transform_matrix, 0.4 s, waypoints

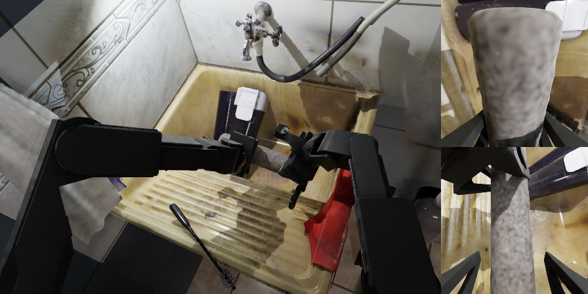R 606 -51 284, 7 64 -77, 100 -10 1, 74. L 614 69 265, 61 3 -79, 79 -8 61, 47. Camera 211 -217 986, 44 41 -80, 43 -88 -21
right matrix: 0.068 0.995 0.071 0.606 0.762 -0.098 0.640 -0.051 0.644 0.011 -0.765 0.284; gripper: 0.074
left matrix: 0.046 0.787 0.615 0.614 0.996 -0.082 0.031 0.069 0.075 0.611 -0.788 0.265; gripper: 0.047

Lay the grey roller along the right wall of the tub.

right matrix: 0.044 0.998 0.049 0.607 0.771 -0.065 0.634 -0.037 0.635 0.010 -0.772 0.264; gripper: 0.075
left matrix: 0.046 0.787 0.615 0.614 0.996 -0.082 0.030 0.069 0.074 0.611 -0.788 0.265; gripper: 0.002
